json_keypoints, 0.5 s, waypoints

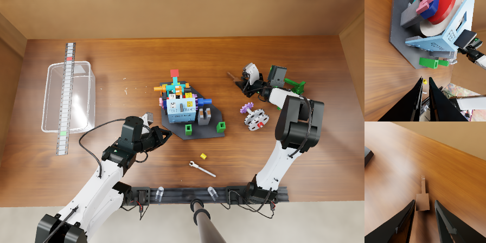R 502 -256 26, 60 52 -60, 65 -76 0, 38. L 226 77 114, 39 -67 -63, 18 -61 77, 14. Camera 29 18 894, 30 0 -95, -1 -100 -1
{"right": {"points": [429.6, -318.2, 98.4, 482.9, -233.6, 25.9, 521.1, -277.8, 26.0]}, "left": {"points": [179.8, 157.4, 189.5, 229.2, 66.2, 126.8, 223.1, 87.0, 100.9]}}

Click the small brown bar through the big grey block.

{"right": {"points": [434.7, -313.6, 90.3, 484.0, -226.4, 18.0, 524.2, -269.0, 17.8]}, "left": {"points": [178.5, 157.7, 189.9, 228.8, 67.0, 127.1, 222.2, 88.0, 100.9]}}
